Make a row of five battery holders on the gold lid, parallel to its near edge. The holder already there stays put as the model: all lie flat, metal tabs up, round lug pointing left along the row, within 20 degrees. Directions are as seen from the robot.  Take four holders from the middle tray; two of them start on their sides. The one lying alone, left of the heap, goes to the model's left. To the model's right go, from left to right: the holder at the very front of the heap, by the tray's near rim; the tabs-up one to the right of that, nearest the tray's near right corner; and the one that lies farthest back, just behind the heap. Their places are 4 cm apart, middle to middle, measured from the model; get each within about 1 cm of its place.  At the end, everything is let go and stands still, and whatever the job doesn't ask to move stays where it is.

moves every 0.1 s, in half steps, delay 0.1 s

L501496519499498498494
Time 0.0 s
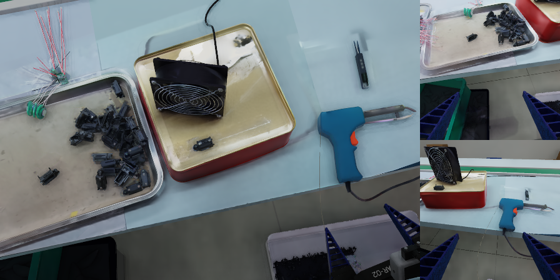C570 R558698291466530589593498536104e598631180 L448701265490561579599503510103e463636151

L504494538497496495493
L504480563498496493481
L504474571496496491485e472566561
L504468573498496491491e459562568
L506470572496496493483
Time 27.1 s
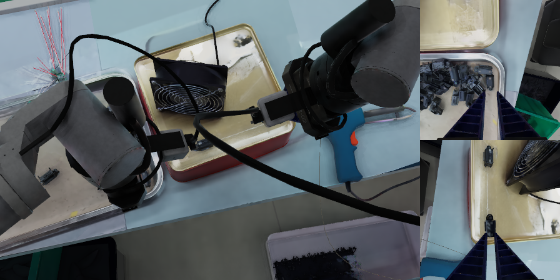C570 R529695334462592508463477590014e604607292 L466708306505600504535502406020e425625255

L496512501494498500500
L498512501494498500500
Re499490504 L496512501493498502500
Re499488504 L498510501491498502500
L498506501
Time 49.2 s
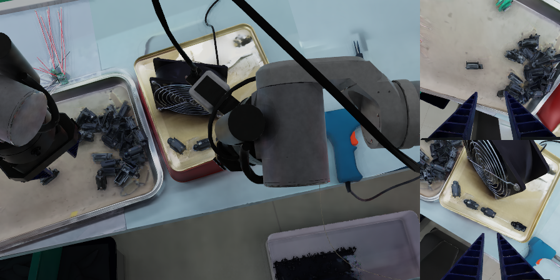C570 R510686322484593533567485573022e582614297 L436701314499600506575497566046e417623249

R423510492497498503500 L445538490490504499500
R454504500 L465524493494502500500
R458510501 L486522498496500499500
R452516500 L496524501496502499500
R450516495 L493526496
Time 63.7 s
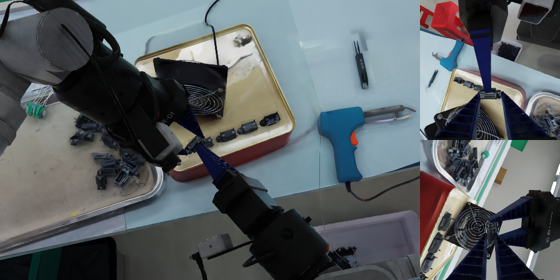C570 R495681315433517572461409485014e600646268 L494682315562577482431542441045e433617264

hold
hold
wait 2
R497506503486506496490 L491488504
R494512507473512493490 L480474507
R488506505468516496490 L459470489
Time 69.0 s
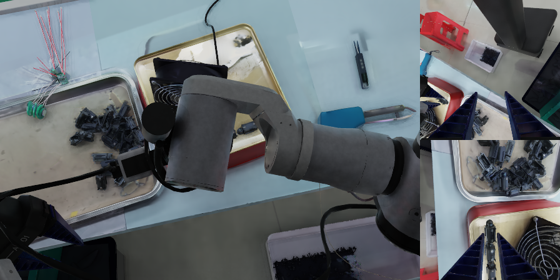C570 R489700319482596520467475591022e562634288 L452680273562577482431542441046e397604223

R518436494502500501532
R540424482502500501532
R557428473501500502526e561466526
R564436469501498502509e570460526
R541462484
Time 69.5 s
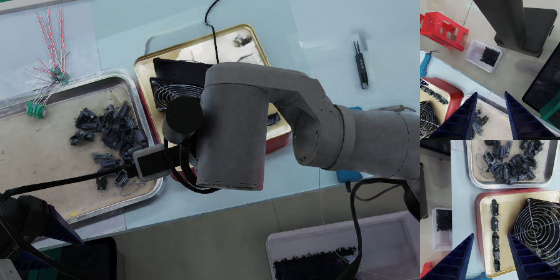C570 R500684314482596521468474591059e570629291 L452680273562577482431542441046e397604223

R506486493
R496496499
hold
hold
hold
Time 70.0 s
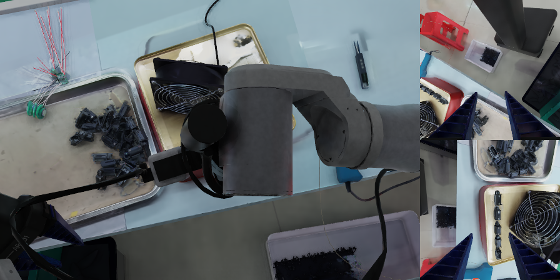C570 R502682313481596521467474591059e574627293 L452680273562577482431542441046e397604223

hold
hold
hold
hold
hold
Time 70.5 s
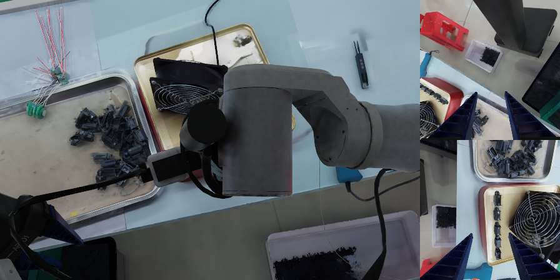C570 R501682313481596521467473591059e574627293 L452680273562577482431542441046e397604223

hold
hold
hold
hold
hold
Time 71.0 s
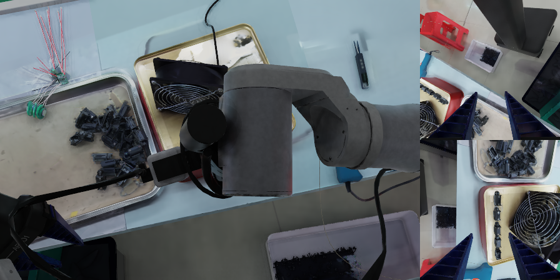C570 R501682313481596521467473591059e574627293 L452680273562577482431542441046e397604223

done
